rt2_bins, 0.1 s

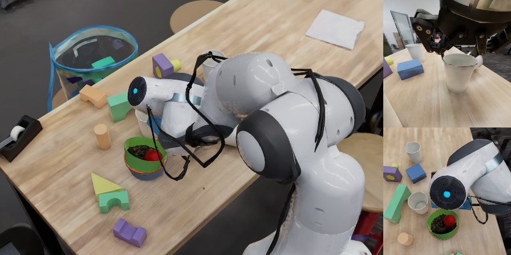R 510 -148 81, 1 -66 -75, -100 -1 -1, 77. Camera -187 394 1130, 52 -35 -78, -56 -83 0

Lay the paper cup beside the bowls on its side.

0 128 127 140 127 128 128 35
